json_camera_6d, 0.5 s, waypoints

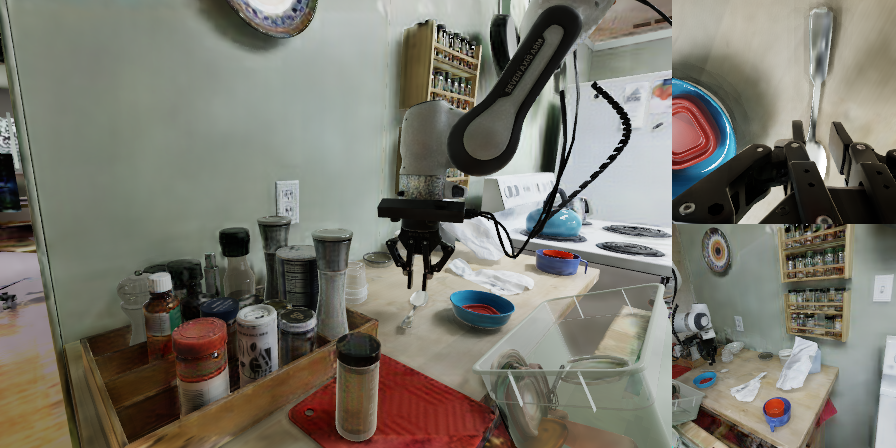R 166 120 658, -1 99 17, -91 -8 41, 25. Camera 307, 1 -98 -19
{"arm": {"position": [0.166, 0.120, 0.658], "rotation": [-0.420, 0.153, -0.895, -0.908, -0.079, 0.412], "gripper": 0.025}}

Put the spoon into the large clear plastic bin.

{"arm": {"position": [0.162, 0.169, 0.671], "rotation": [-0.398, 0.174, -0.901, -0.917, -0.078, 0.391], "gripper": 0.024}}
